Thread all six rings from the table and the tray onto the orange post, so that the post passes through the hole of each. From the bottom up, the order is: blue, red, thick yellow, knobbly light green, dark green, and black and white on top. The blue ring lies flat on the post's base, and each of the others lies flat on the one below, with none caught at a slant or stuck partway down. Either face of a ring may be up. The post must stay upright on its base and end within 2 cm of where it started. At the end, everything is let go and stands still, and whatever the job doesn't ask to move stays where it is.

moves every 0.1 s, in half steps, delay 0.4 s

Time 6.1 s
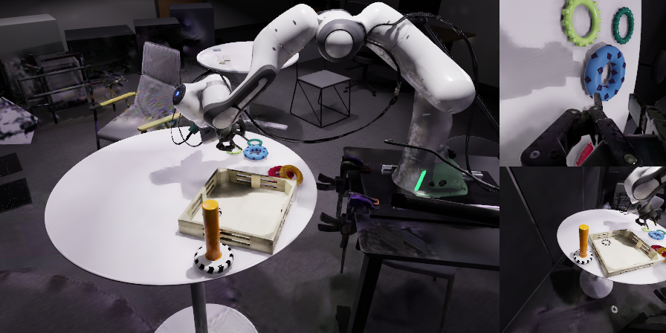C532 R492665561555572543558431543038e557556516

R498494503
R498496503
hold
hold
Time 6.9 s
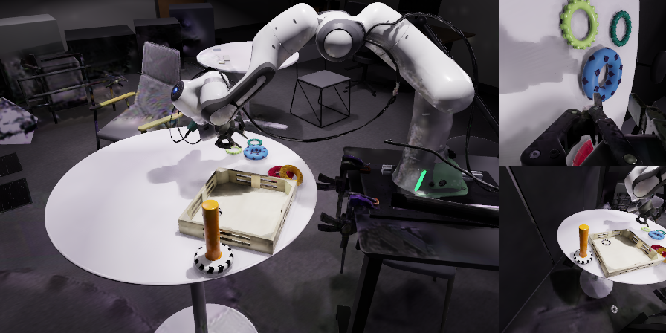C532 R491663561555572542557431544038e557556517

hold
R506524506
R511550513
R518568522
R522580526
R522570526
R523556525
R519538520
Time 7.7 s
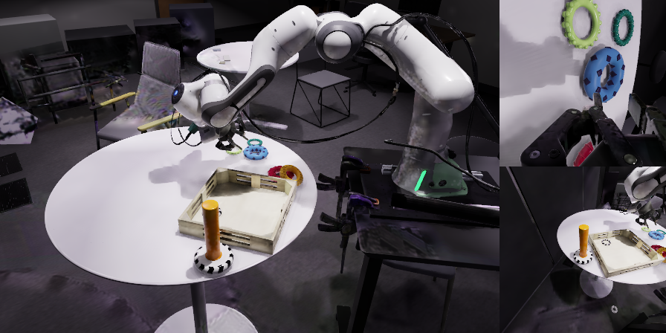C532 R492666562556572542556430544038e556558517

R517524514503500506500
R513514510503500506500
R509510505504502505500
R508512502504502505500
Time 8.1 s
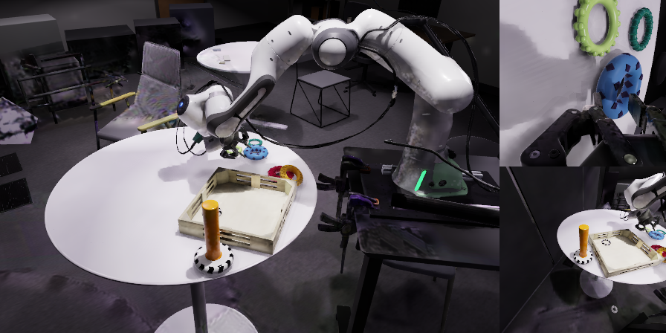C532 R495676565556571541555430545038e555562520

R508516502504502505500
R508514502504502505500
R505512503504502505500
R505512503503502506500
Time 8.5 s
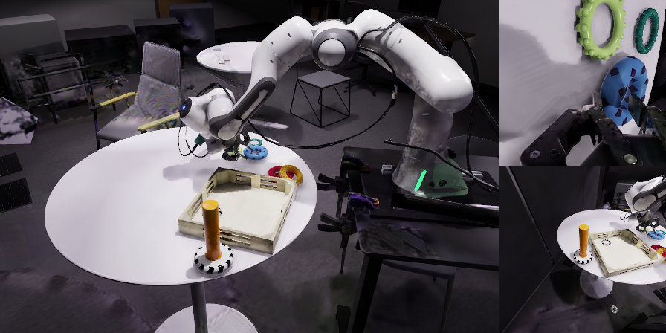C532 R496679567556572542555430546038e555563520

R505512503503502506500
R505512503503502506500
R505512503503502506500
R505510503
R505510503
R505510503
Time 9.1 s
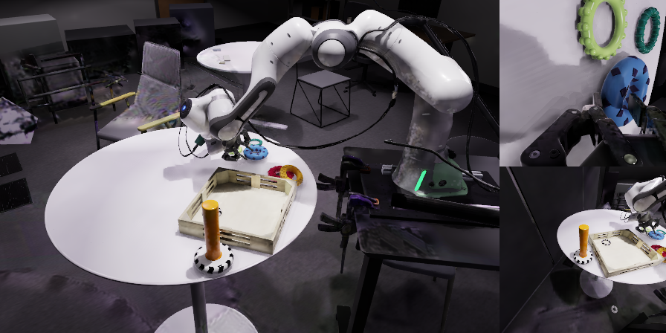C532 R496679567556571542555430545038e555563520

R505510503
R505510503
R505510503
R505510503
